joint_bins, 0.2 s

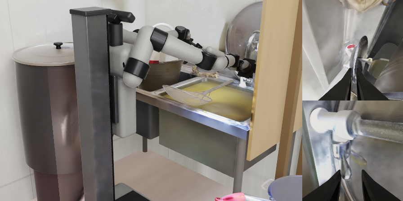R joints -59 32 -51 -62 -19 13 -26, 713 -244 369, 81 4 -59, 59 2 81, 29. L joints -62 -5 -7 -39 -89 23 -77, 704 229 407, 37 38 -85, -88 -14 -45, 7. Camera -1024 -1238 954, 66 67 -36, 71 -70 0

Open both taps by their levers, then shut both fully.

127 121 132 137 123 126 123 69 129 128 129 128 126 126 127 0
